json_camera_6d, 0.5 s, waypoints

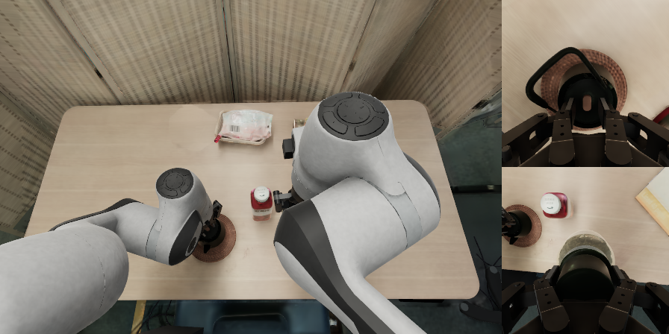R 110 84 585, 2 42 91, 99 -10 2, 61. L -128 175 821, 4 45 89, 69 -66 30, 29. Camera 901, -3 -42 -91
{"right": {"position": [0.110, 0.084, 0.585], "rotation": [-0.105, -0.901, 0.422, 0.994, -0.105, 0.023], "gripper": 0.061}, "left": {"position": [-0.128, 0.175, 0.821], "rotation": [-0.726, -0.602, 0.333, 0.687, -0.662, 0.300], "gripper": 0.029}}

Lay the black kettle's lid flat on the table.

{"right": {"position": [0.110, 0.084, 0.585], "rotation": [-0.105, -0.901, 0.422, 0.994, -0.106, 0.022], "gripper": 0.021}, "left": {"position": [-0.129, 0.172, 0.823], "rotation": [-0.740, -0.598, 0.309, 0.672, -0.677, 0.299], "gripper": 0.029}}
